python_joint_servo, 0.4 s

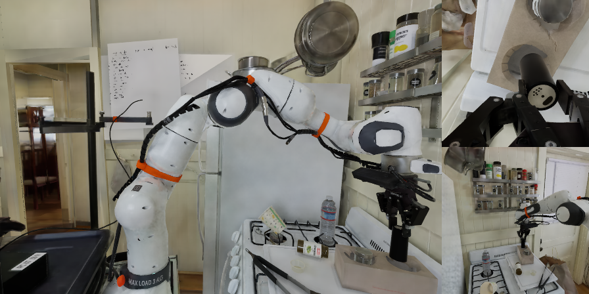R joints -8 27 -4 -86 1 117 -6, 700 -144 241, 9 -3 -100, 13 99 -2, 37. Camera 64 -611 522, 22 97 -10, 98 -22 3
arm.servo_j([-0.139, 0.468, -0.076, -1.494, 0.024, 2.046, -0.098])
arm.gripper.move(0.037)

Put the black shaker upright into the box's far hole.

arm.servo_j([-0.163, 0.502, -0.069, -1.410, 0.047, 1.982, -0.139])
arm.gripper.move(0.000)
